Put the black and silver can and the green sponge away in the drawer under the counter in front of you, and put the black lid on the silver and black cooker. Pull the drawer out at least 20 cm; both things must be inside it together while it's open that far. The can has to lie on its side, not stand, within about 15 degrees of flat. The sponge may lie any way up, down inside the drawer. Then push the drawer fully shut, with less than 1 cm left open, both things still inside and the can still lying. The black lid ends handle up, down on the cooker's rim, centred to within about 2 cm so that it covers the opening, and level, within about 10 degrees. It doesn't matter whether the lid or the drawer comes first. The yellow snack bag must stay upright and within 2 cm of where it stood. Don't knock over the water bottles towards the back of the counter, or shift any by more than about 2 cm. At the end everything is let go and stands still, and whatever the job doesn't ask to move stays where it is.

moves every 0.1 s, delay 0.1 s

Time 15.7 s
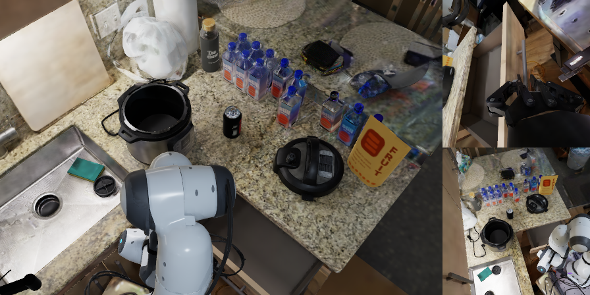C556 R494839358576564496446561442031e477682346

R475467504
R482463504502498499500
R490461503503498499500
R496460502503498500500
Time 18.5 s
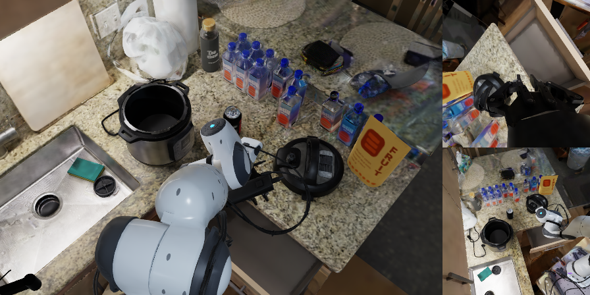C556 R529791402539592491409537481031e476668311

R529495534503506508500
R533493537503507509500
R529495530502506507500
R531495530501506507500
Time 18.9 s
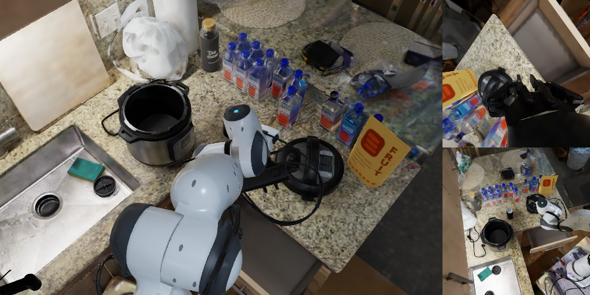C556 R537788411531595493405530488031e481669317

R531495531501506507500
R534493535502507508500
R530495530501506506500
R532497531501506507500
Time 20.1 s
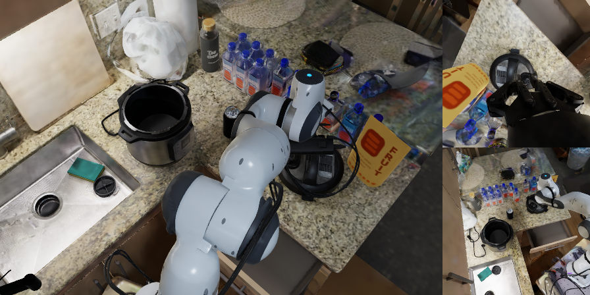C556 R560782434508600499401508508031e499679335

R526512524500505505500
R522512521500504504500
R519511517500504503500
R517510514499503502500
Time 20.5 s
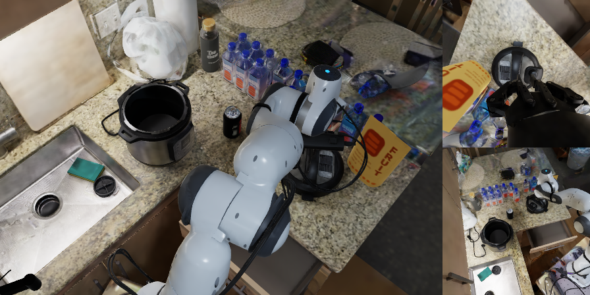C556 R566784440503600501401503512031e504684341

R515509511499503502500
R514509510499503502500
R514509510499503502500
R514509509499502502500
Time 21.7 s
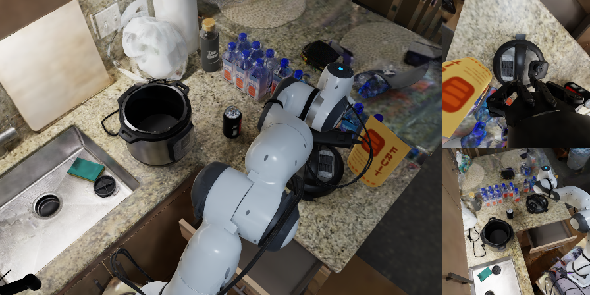C556 R570786444499600501401499514031e509690345

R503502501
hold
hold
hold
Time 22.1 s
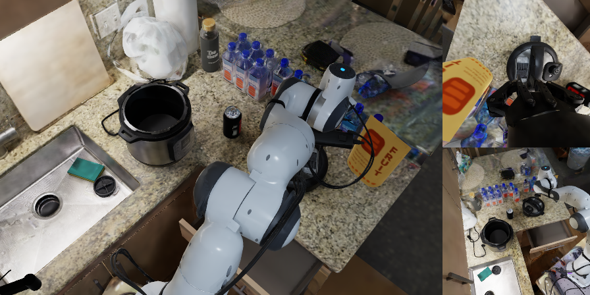C556 R571787445499600501401499515031e510691346

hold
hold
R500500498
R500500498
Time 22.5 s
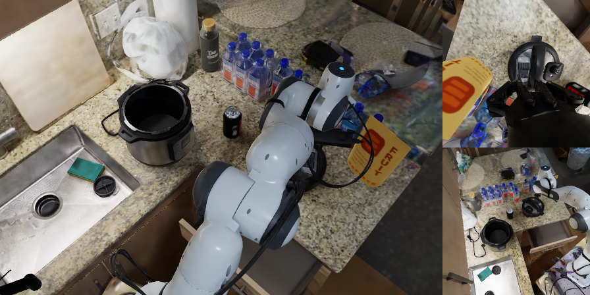C556 R571787445500600500401500514031e509691347

R500500498
R499500498
hold
R485500503500502499528
R471501508500503499528
R459502512500503499525
R460508511500503499516
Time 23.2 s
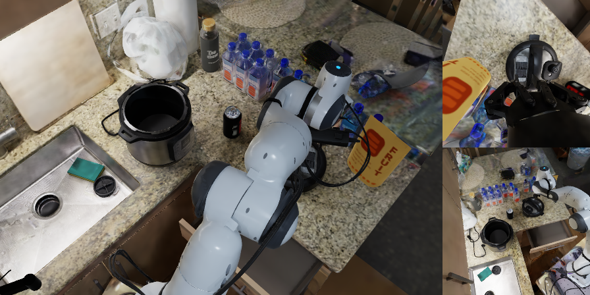C556 R566787447499600500401499517052e508691347

R467512507501502499506
R482519502
R493522499
R499522497
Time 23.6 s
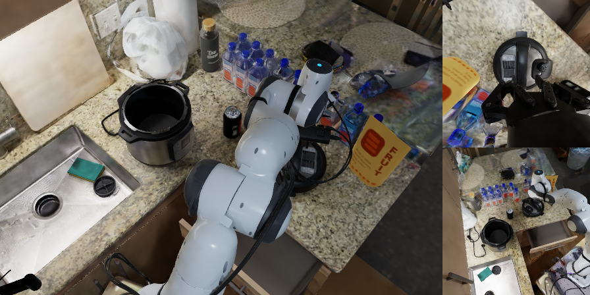C556 R557792449499600499402499518058e506691349

R501520498
R502518500
R503516501
R504515502
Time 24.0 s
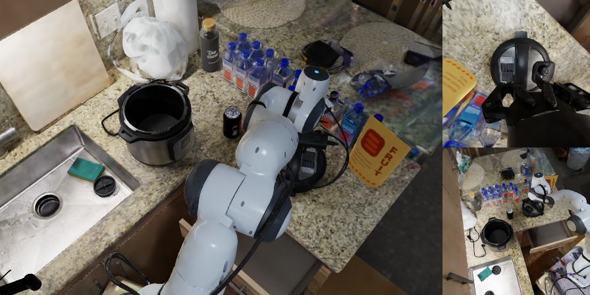C556 R557796449499600499402499518058e506691349

R504514502
R504514502
R504513502
R504510502
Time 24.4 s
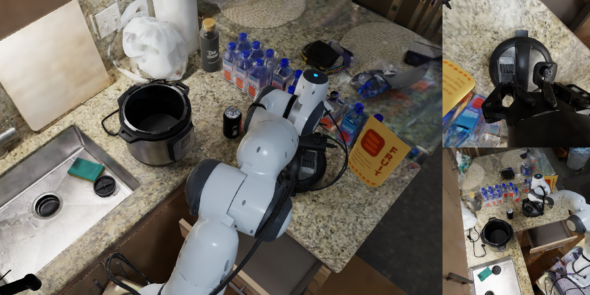C556 R557799449499600499402499518058e506692350

R504507501
R504505501
R503504501
R503504501
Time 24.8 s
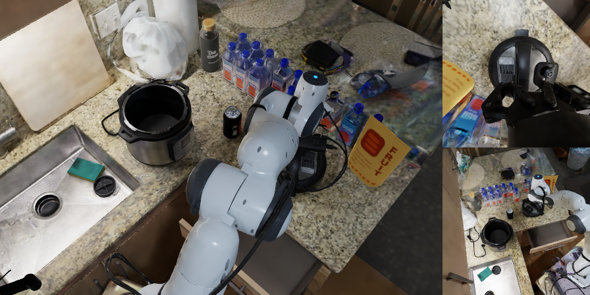C556 R557800449499600499402499518058e506692350

R503504501
R502503500
R501502500
hold
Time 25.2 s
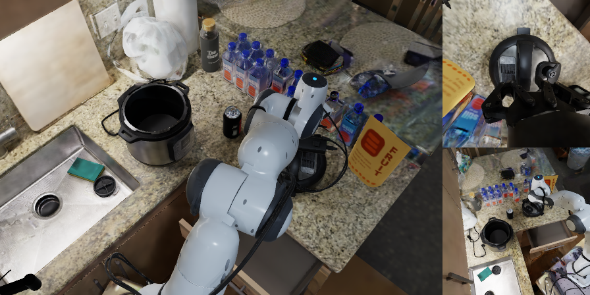C556 R558801449500600500402500518058e507692350

hold
R498498500
R498498500
R499498500
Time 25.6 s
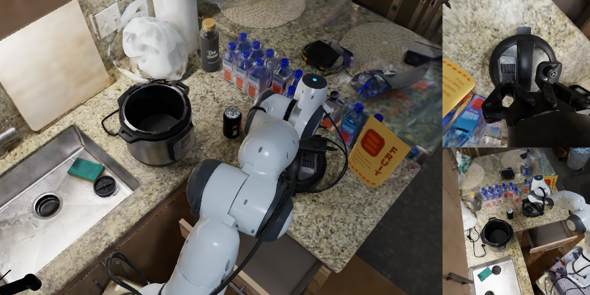C556 R558801449500600501402500518058e507692350

R500498499
hold
hold
hold
hold
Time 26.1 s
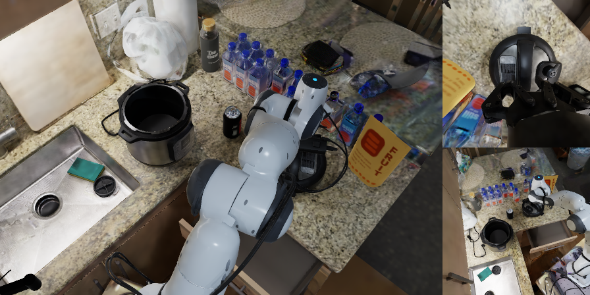C556 R558801449500600501402500519058e507692349

hold
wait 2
R499500500499500500460
R499500500499500500460
R499500500499500500460
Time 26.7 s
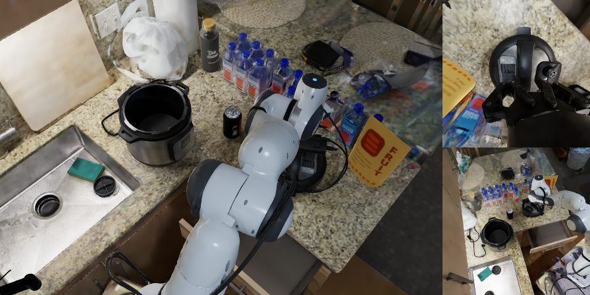C556 R558801449500600501402500518045e507692349

R499500500500500500460
R499500500500500500465
R499500500500500500470
R499500500500500500470
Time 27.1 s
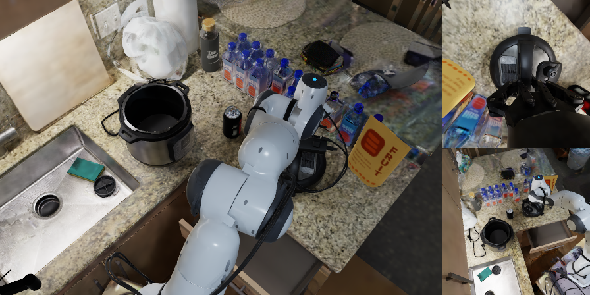C556 R558801449501600501402500518030e507692349

R499500500500500500470
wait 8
R499490498
R499479496
R499469495
R499459494
R497452489
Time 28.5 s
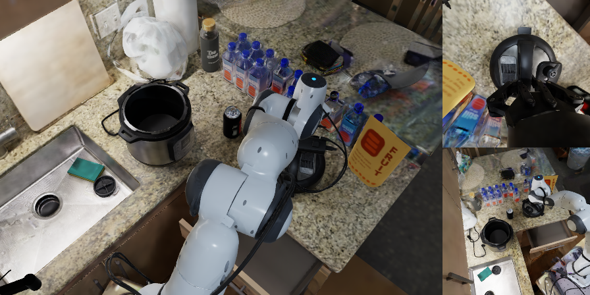C556 R557799448500600500402500518030e505690348

R494449484
R491450479
R490451476
R477444477
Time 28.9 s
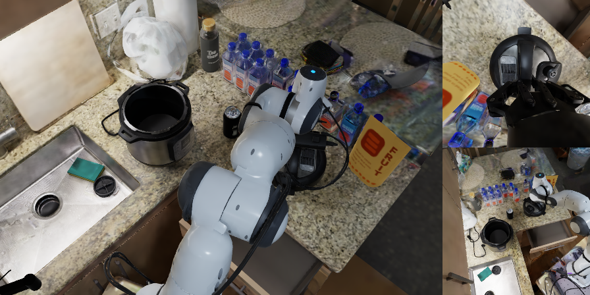C556 R554788444502600499402502518030e502685343

R464436480
R451431490
R441428500
R454445504
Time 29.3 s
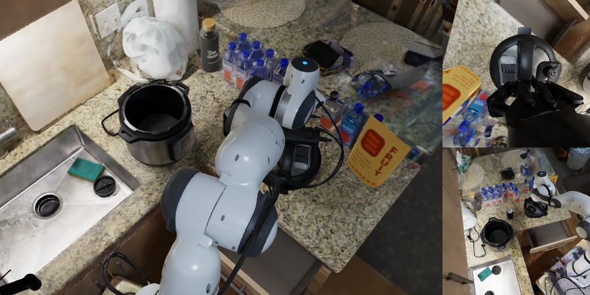C556 R543774439502600498402502518030e495678335

R454448510502501502490
R454450514502501502490
R449447519502501502490
R443440525503501502490
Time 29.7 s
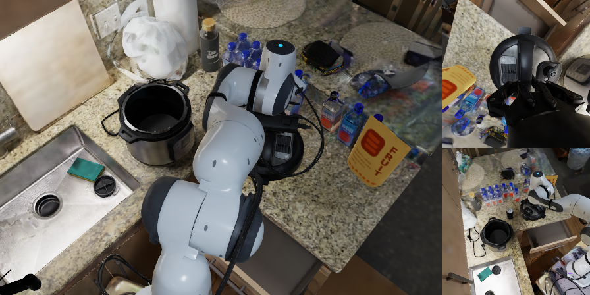C556 R528763441502600498402502518030e488674331

R439437529503501502490
R457449524503501502490
R458451525503500502490
R463460524502500502490
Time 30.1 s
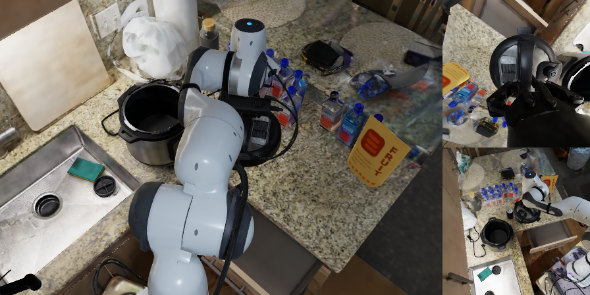C556 R510751446502600499402503518030e484673330

R462464525502500502490
R460467527502500502490
R469473525
R470478527
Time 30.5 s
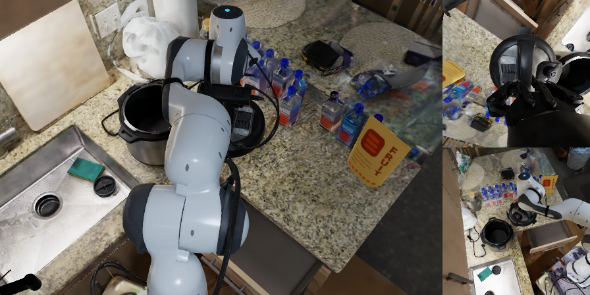C556 R497745449502600499402502518030e482674331

R469482528
R465485530
R471485527
R470486528
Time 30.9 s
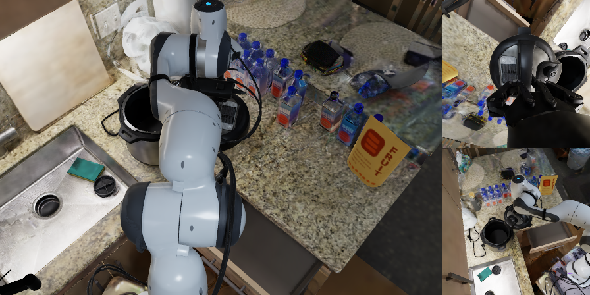C556 R486744453501600499402501518030e481675334

R468485528
R465485530
R471485527
R469485528
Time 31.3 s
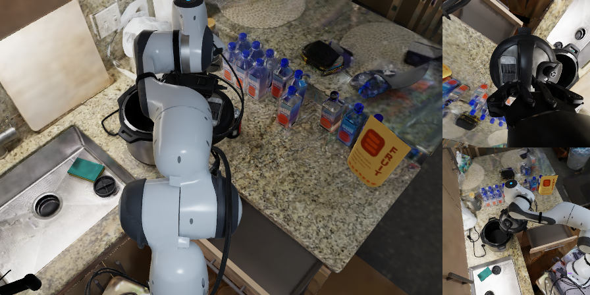C556 R475744457501600499402502518030e479677338

R468485529
R464484530
R470485528
R468485529
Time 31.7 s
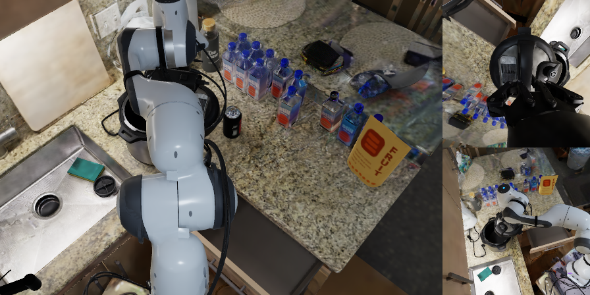C556 R463744461502600499402502518030e477679342

R467485529
R463485531
R469486528
R468492528
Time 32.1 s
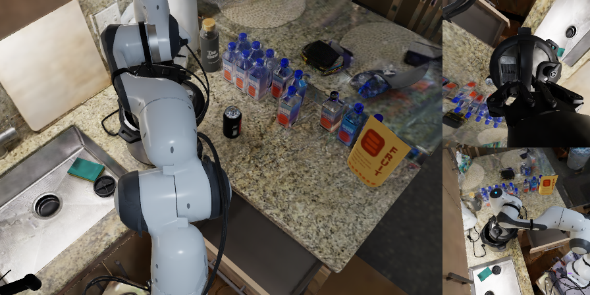C556 R452744465502600499402502518030e475683348

R470497528
R477498526
R484505523
R492508519
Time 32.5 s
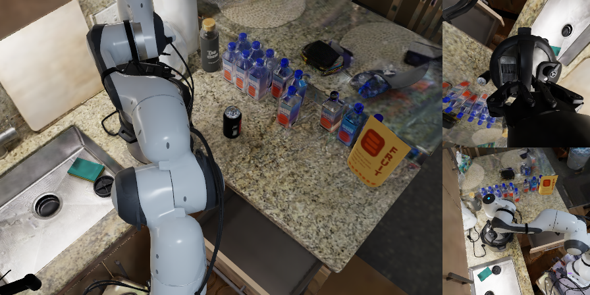C556 R443747468502600499402502518030e472687353

R498509517
R500504517503501502490
R500502517504501502490
R500504515504501502490
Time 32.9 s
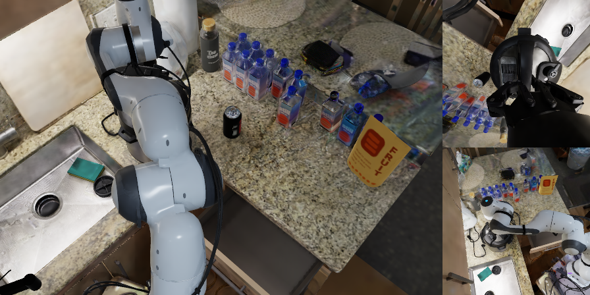C556 R442751469502600498402502518030e471689355

R501506514503500502490
R501509513503500502490
R501511513503500502490
R500514513503500502490
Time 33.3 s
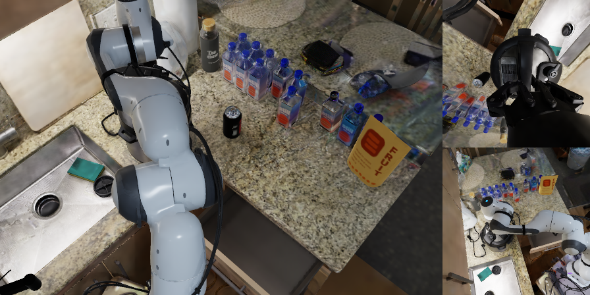C556 R442751469502600498402502519030e471689355

R500516513503500502490
R502512511
R503506509
R502504506
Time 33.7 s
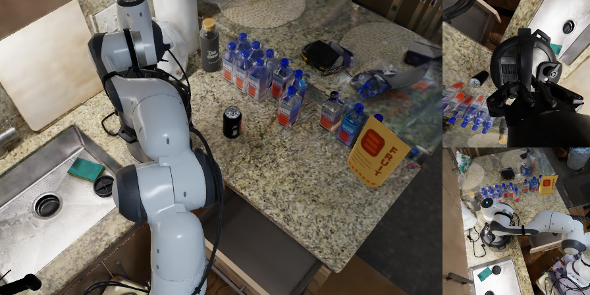C556 R442755471502600500402502519031e472689355

R502503506
R502503506
R502503506
R502503506
R502502506
R502502506
R501502505
R500502504
